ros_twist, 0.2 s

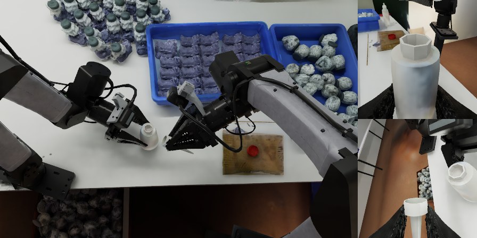R 149 7 156, -63 63 -46, 70 19 -69, 24. L 171 73 64, -12 -97 -21, -99 11 2, 45. Camera -3 -3 700, 36 2 -93, 30 -95 9

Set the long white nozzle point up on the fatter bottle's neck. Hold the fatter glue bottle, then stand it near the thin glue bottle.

right_twist: {linear: {x: 0.002, y: -0.001, z: 0.001}, angular: {x: -1.24, y: 1.33, z: -0.88}}
right_gripper: {position: 0.000}
left_twist: {linear: {x: 0.003, y: -0.032, z: -0.003}, angular: {x: 0.01, y: 0.01, z: 0.02}}
left_gripper: {position: 0.000}
